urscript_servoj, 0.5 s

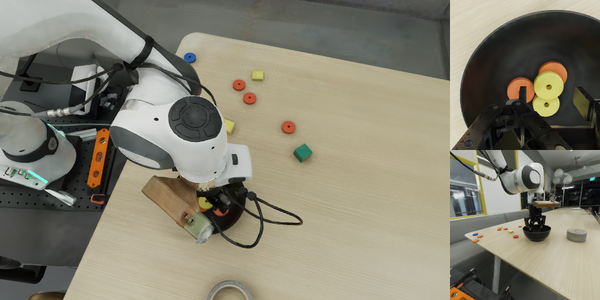R joints -3 1 -11 -138 2 140 -70, 476 -116 44, 0 0 -100, -82 58 1, 55. Camera 536 -342 731, -4 46 -89, 100 9 0
servoj([-0.0463, 0.0255, -0.1969, -2.4101, 0.0269, 2.4399, -1.2235])
rq_move(87)

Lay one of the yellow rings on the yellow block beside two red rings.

servoj([-0.0514, 0.0217, -0.1986, -2.4285, 0.0228, 2.4636, -1.2428])
rq_move(86)
